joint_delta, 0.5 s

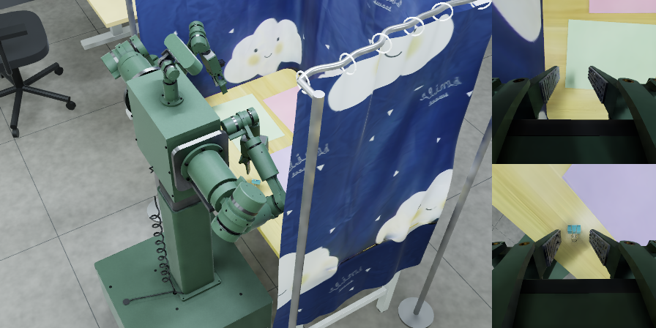R joints 141 -113 23 89 39 -115 -137, 297 -7 74, 12 12 -99, 72 -70 0, 49. L joints -109 -86 109 -138 -5 140 -23, 391 440 122, 28 2 -96, 1 -100 -1, 49. Camera -506 -1321 1781, 34 59 -73, 87 -50 0

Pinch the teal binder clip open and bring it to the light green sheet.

R475506530522500514506502 L500500500500500500500502
